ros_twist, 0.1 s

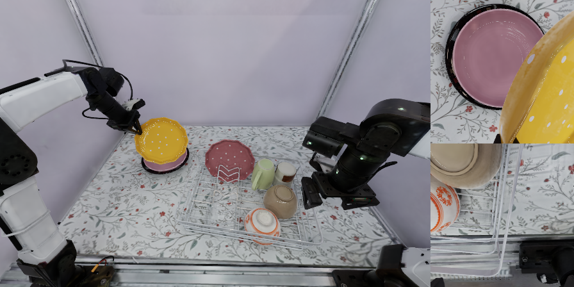R 131 -262 190, -1 -1 -100, -1 -100 1, 94. L 411 313 214, 29 -27 -92, -28 -94 18, 5. Camera -93 8 579, 77 2 -64, 2 -100 -1

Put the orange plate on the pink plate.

right_twist: {linear: {x: 0.000, y: 0.000, z: 0.000}, angular: {x: 0.00, y: 0.00, z: 0.00}}
right_gripper: {position: 0.094}
left_twist: {linear: {x: 0.044, y: 0.045, z: -0.078}, angular: {x: -0.18, y: 0.28, z: 0.21}}
left_gripper: {position: 0.000}
